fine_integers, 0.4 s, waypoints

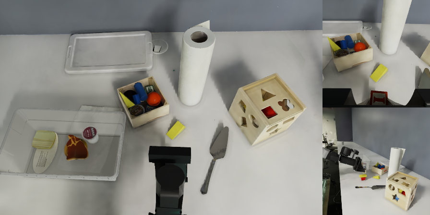R 392 -37 84, 93 -9 -37, -8 -100 4, 29. Camera 142 -8 780, 51 0 -86, -2 -100 -1
39163,-3745,8397,25344,-630,17195,2918

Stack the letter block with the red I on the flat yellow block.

38406,-3641,6653,25693,-487,16707,2357
